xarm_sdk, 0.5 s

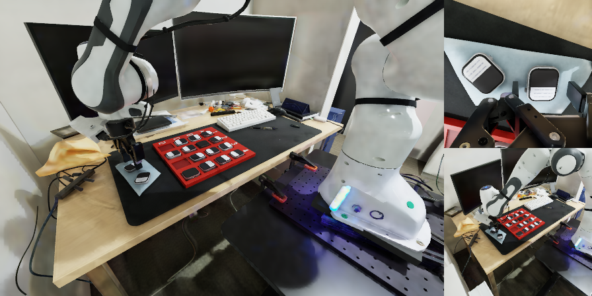R 540 361 23, 1 0 -100, 98 18 1, 66. Camera -3 475 368, 61 -60 -52, -70 -72 1
arm.set_servo_cartesian([540.3, 361.1, 23.4, 179.3, -0.1, 100.1])
arm.set_gripper_position(638)

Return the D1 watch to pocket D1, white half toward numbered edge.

arm.set_servo_cartesian([541.8, 364.4, 17.8, 180.1, -0.2, 98.1])
arm.set_gripper_position(640)
